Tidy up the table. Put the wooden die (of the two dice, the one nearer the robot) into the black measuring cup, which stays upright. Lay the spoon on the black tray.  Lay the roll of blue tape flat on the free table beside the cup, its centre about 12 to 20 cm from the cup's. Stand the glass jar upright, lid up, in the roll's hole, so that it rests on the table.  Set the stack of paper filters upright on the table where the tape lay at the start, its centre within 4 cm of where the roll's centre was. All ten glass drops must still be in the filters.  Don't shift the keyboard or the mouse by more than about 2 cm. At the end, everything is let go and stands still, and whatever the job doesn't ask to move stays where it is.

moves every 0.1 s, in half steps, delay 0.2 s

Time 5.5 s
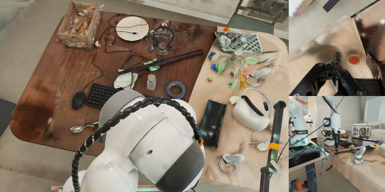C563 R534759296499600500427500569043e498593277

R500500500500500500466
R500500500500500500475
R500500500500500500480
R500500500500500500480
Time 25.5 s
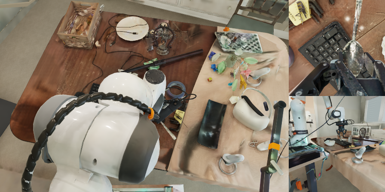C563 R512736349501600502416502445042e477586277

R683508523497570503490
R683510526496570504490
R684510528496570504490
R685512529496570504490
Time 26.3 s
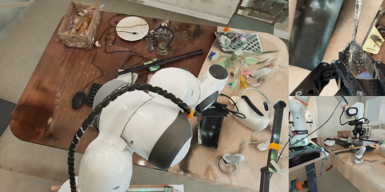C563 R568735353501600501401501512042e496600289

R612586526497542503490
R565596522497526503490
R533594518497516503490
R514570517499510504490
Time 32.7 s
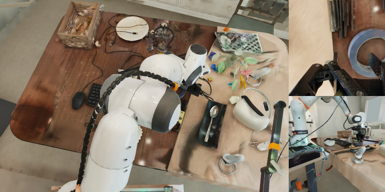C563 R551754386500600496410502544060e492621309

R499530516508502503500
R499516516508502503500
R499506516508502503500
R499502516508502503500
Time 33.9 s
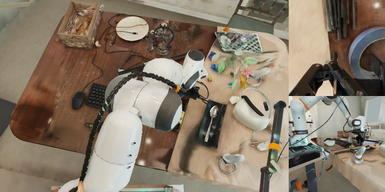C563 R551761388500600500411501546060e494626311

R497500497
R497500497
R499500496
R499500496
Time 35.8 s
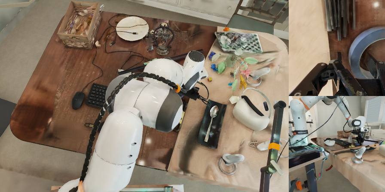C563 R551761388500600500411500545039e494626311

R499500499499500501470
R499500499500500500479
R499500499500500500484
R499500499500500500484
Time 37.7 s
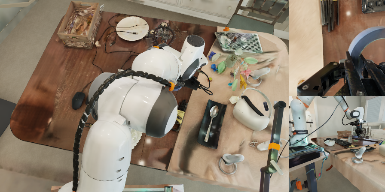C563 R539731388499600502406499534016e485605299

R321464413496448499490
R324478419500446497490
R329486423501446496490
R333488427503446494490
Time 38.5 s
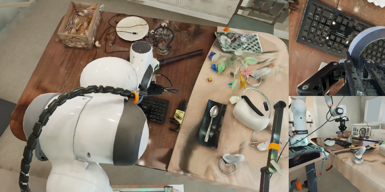C563 R484725367498600498402497483016e468586278

R339482444504446496490
R339482447506446494490
R339484450507446496490
R337484451507446496490
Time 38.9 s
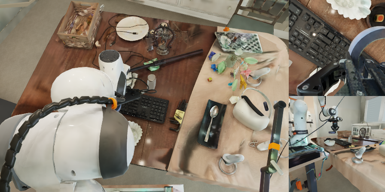C563 R457725356498600497410497457016e462582270

R336494453506446497490
R336504455506446497490
R343532462506448497490
R349558465506450497490
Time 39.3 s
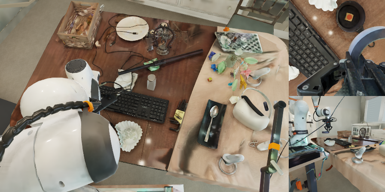C563 R430725346499600498425497434016e457581266

R373602478504460499490
R391636488503470500490
R422650502501482501490
R443652514499492501490
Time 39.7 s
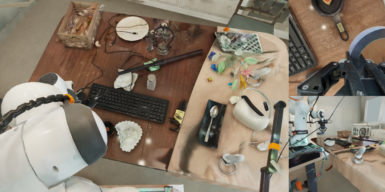C563 R411735338501600500443500418016e451584272

R463630528
R475606537
R478576537
R479552535
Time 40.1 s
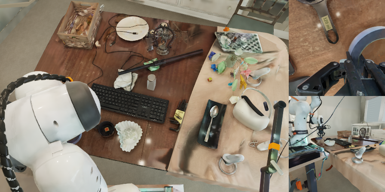C563 R407754335500600498447498415016e446593287

R479530533
R482516530
R483508528506502500490
R483506526
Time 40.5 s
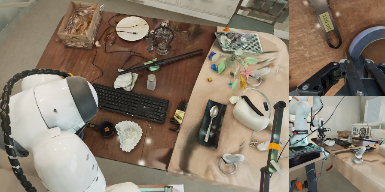C563 R407760336500600497447498415016e443598293

R485506524
R485506524
R486506520
R490506516
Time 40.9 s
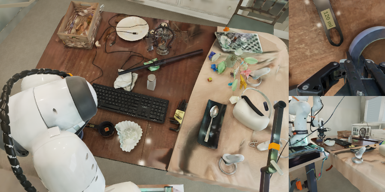C563 R406760338500600499447499415016e442598293

R496506507
R500504503
hold
hold
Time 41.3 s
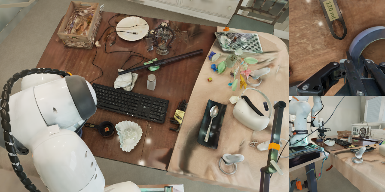C563 R404761340500600500446500416016e442599294

hold
R501500499500500500540
R501500499500500500540
R501500499500500500540
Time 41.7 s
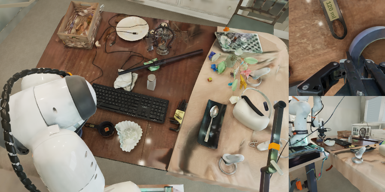C563 R404761340500600500446500416017e442600294

R500498497500500500540
R499478499500500500540
R499458499500500500540
R504418501500502500535
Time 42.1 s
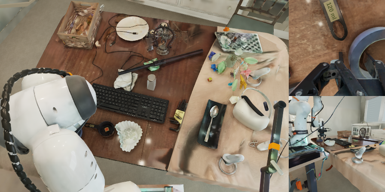C563 R405761340500600500446500416051e442599294

R511378503499504499527
R551350517499516499518
R586336527497524497509
R630358542497534497500
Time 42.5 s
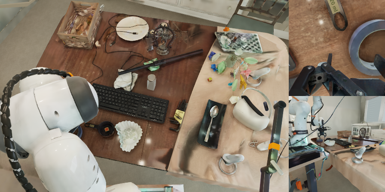C563 R403751343499600501443500418086e446594289

R654386549496542499500
R664422553494548500500
R666450557494552500500
R661468564494552500500
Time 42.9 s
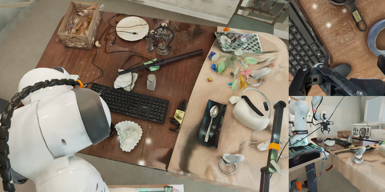C563 R422733355500600502426502432086e454586279

R654474572494554503500
R649474577494558503500
R645478582493558504500
R643482586493560504500
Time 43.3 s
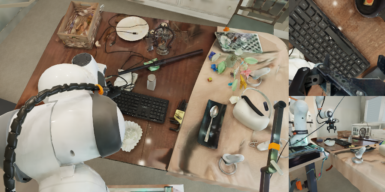C563 R448728366502600503411503455086e460586278

R643486589494560506500
R642490590494560506500
R640490591493560507500
R636490590493558507500
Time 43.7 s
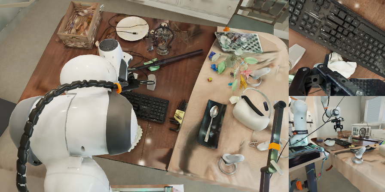C563 R472725379503600503401503483086e466588284

R632490591494556509500
R615494583494550509500
R598496575494544509500
R571500559494534509500
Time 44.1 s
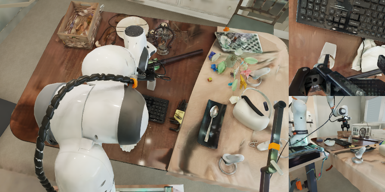C563 R494722392503600502401503511086e471594291

R550500546497528508500
R521502530497518508500
R504500516496510510500
R493500504496506510500
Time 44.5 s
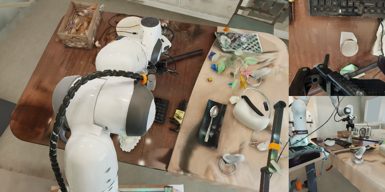C563 R506722400504600502404503526086e474599297

R490498499496504510500
R490498496496504510500
R491498494496502510500
R493498496496502507500
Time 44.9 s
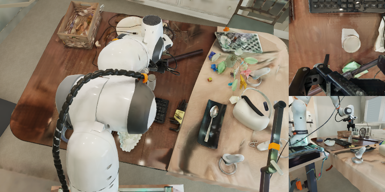C563 R506722401503600501404503528086e475600298

R496500499
R496502501
R496502501
hold
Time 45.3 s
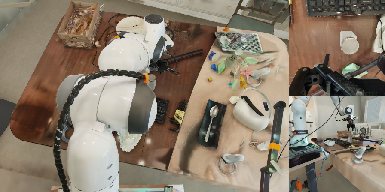C563 R505722400500600499405501530086e475601299

hold
hold
hold
R501514501
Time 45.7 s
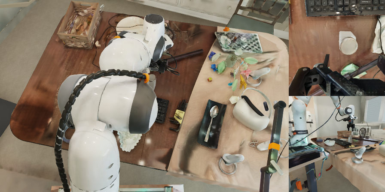C563 R505722400500600499404500529086e475601299

R501530501
R503558503
R504580507
R504596510
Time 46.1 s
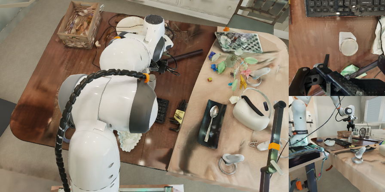C563 R504725400500600498404500529086e476602300

R504602510507500499500
R504588510507500499500
R503572508507500499500
R503548508
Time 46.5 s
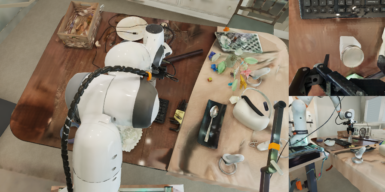C563 R505739399499600498404500529086e477607305

R503532508
R501516510
R501506510
R501500510
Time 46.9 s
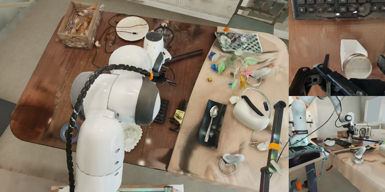C563 R505745399499600498404500529086e478611307

R503500508
R503500506
hold
hold
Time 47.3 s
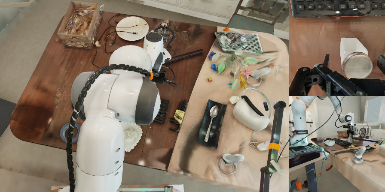C563 R505745400500600500404500529086e478611308

R499502496
R499502496
R499500496
R499500496
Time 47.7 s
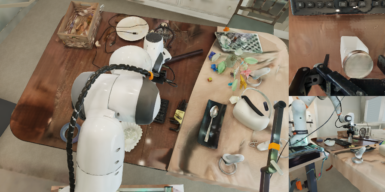C563 R505746400500600500404500529086e478611308

R499500496
hold
hold
hold
R499496499
R499496499
R499496499
R499496499
R499496499
R500496500
R500496500
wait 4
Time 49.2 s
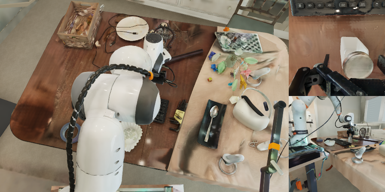C563 R505746401500600501404500529086e478611308

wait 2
R499500499497500500460
R499500499497500500460
R499500499497500500460
R499500499499500499460
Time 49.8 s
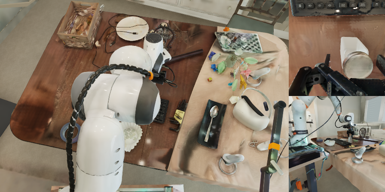C563 R505746400500600501404500529074e478611307

R499500499497500500460
R499500499499500499460
R500500500499500499460
R501500501500500500460
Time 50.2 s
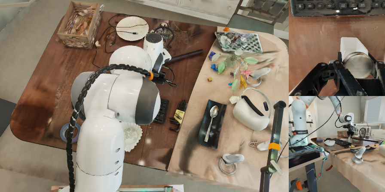C563 R505746400500600500404500529044e478611307

R501500501500500500460
R501500501500502500460
hold
hold
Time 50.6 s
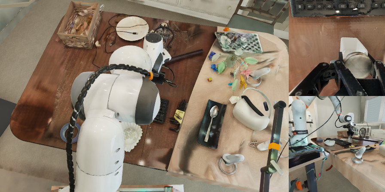C563 R505746400500600500404500529044e477611307

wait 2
R501478501
R501458501
R484422490500496500490
R469392480501492499490
R426394449501480499490
R389406418501470499490
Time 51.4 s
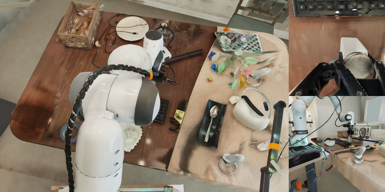C563 R504739401499600500404499528044e476607304

R357440389500460497490
R344466373500456497490
R343484369501454496490
R348490372504452496490
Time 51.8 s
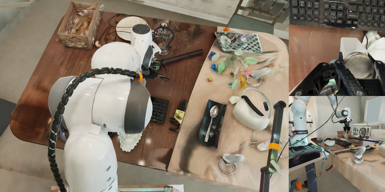C563 R485728390498600498401499514044e470596294

R351492375506452497490
R352490379508452497490
R354488383508452497490
R354488386510452499490
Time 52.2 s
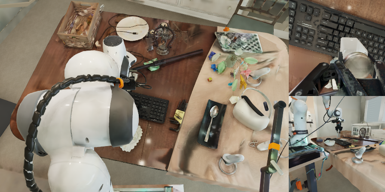C563 R459728373499600496400498493044e463588284

R354486389510452499490
R354486392510452499490
R355486393510450499490
R354488397510452499490
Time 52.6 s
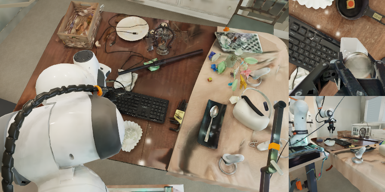C563 R435728356499600496404498471044e458584274

R357488400510454499490
R360490406510456501490
R378502421510462501490
R395516435510468501490
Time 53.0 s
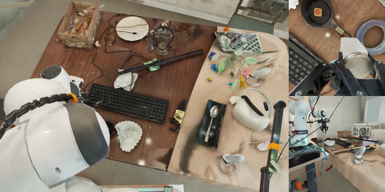C563 R412728339500600496414498449044e453582267

R432532461510480501490
R459544482508488503490
R479538499506494503490
R487528507506498503490
